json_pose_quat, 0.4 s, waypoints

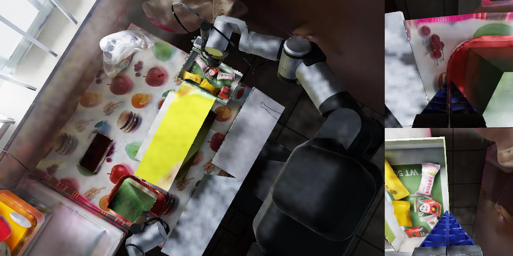R 426 -349 37, 0 0 -100, 2 -100 0, 2. L 311 346 47, 0 0 -100, 100 -3 0, 4. Camera 330 31 1302, 4 -6 -100, -86 -51 0
{"right": {"position": [0.426, -0.349, 0.037], "rotation": [0.000, -1.000, -0.008, -0.001], "gripper": 0.002}, "left": {"position": [0.311, 0.346, 0.047], "rotation": [0.002, 0.718, 0.696, -0.001], "gripper": 0.004}}

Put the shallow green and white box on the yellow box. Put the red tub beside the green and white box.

{"right": {"position": [0.425, -0.345, 0.149], "rotation": [-0.001, -1.000, -0.007, -0.001], "gripper": 0.000}, "left": {"position": [0.310, 0.339, 0.161], "rotation": [0.000, 0.716, 0.698, -0.002], "gripper": 0.000}}
